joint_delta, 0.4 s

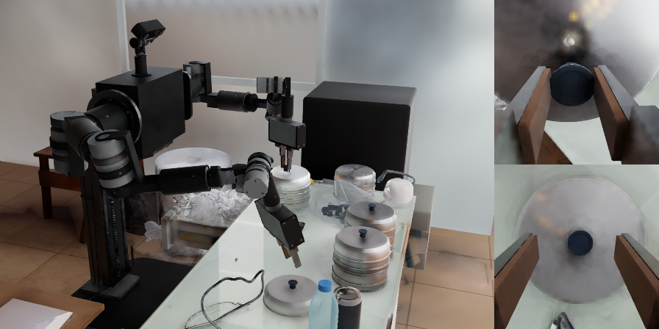R joints -3 51 15 -52 91 82 -33, 698 -500 127, 23 24 -94, 71 -71 0, 44. L joints -2 99 142 67 105 125 -134, 512 91 157, 0 0 -100, 88 -48 0, 23. Camera 1021 -1742 852, -32 88 -34, 94 34 0

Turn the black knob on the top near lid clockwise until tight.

R500500500500500500500501 L500491499503499501507477
